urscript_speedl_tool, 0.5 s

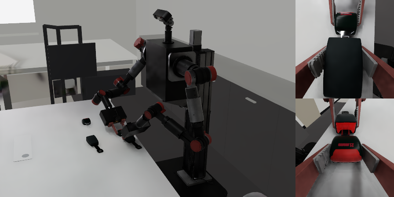R -158 835 1726, 45 57 -69, -84 0 -54, 50. L -113 834 1656, -41 71 58, 82 0 58, 50. Base. Camera 855, 0 34 94, 100 0 0

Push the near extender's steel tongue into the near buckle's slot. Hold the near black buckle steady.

speedl(in_tool([0.020, 0.004, 0.028, -0.01, -0.01, 0.00]), a=5) # right
rq_move(220) # right
speedl(in_tool([0.000, -0.001, 0.000, 0.00, 0.00, 0.00]), a=5) # left
rq_move(226) # left
set_base([0.000, 0.000, 0.000])
